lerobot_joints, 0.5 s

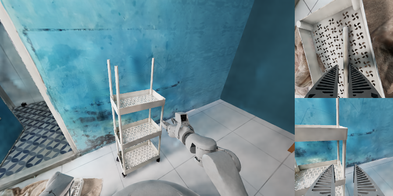R joints -64 -2 -10 -132 3 -51 1, 591 -100 487, 89 22 -39, 21 -98 -5, 59. L joints 44 26 9 -53 -1 57 -4, 300 555 52, 1 37 -93, -11 -92 -37, 29. Base. Camera 39 26 989, 86 -1 -52, -2 -100 -2
{"right_j1.pos": -63.6, "right_j2.pos": -2.3, "right_j3.pos": -9.9, "right_j4.pos": -132.0, "right_j5.pos": 2.9, "right_j6.pos": -51.3, "right_j7.pos": 0.9, "right_grip.pos": 49, "left_j1.pos": 44.4, "left_j2.pos": 26.3, "left_j3.pos": 9.3, "left_j4.pos": -53.5, "left_j5.pos": -0.7, "left_j6.pos": 57.0, "left_j7.pos": -4.3, "left_grip.pos": 24, "forward.pos": 0.0, "left.pos": 0.0, "turn_left.pos": 0.0}

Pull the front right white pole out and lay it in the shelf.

{"right_j1.pos": -63.6, "right_j2.pos": -2.3, "right_j3.pos": -9.9, "right_j4.pos": -131.9, "right_j5.pos": 2.9, "right_j6.pos": -51.3, "right_j7.pos": 0.9, "right_grip.pos": 50, "left_j1.pos": 62.7, "left_j2.pos": 29.9, "left_j3.pos": -0.5, "left_j4.pos": -91.1, "left_j5.pos": -3.0, "left_j6.pos": 71.1, "left_j7.pos": -3.2, "left_grip.pos": 25, "forward.pos": -0.2, "left.pos": 0.0, "turn_left.pos": 0.0}
